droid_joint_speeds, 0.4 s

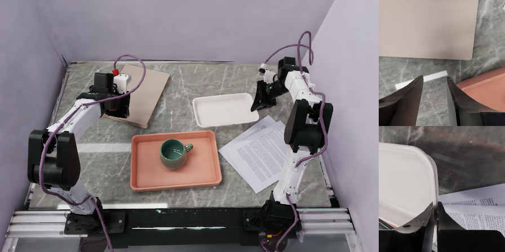R joints -8 122 102 -58 -31 -9, 429 -286 104, 25 48 -84, 13 -88 -46, 6. L joints -7 95 68 -26 8 5, 400 237 117, 57 -21 -80, -27 -96 6, 35. Camera -190 6 966, 52 -3 -85, -2 -100 2

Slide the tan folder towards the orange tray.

[0.00, 0.00, 0.00, 0.00, 0.00, 0.00, 1.00, 0.34, 0.34, 0.27, 0.10, 0.50, 0.27, 0.59]
